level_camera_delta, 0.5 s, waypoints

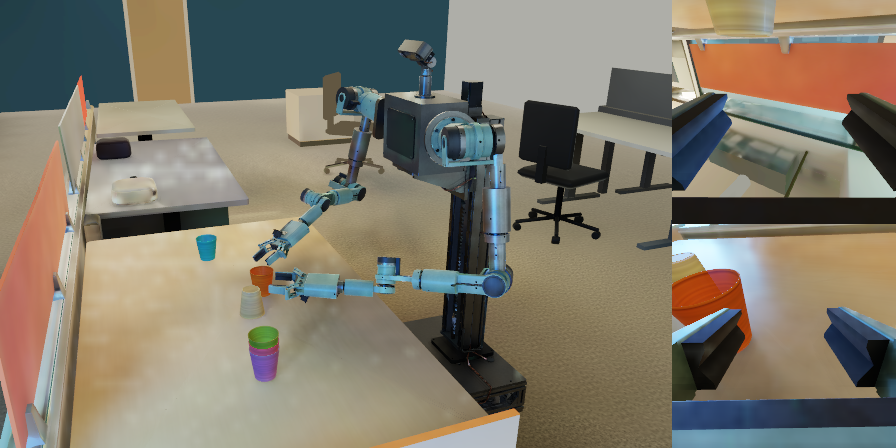R -252 808 1855, -63 38 -68, -70 11 70, 57. L -186 753 1568, -99 -2 11, -11 1 -99, 74. Base. Head 0 51. Camera 884, 0 34 94, 100 0 0

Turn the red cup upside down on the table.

R551529453488471524519 L500500500500500500501 B500500500
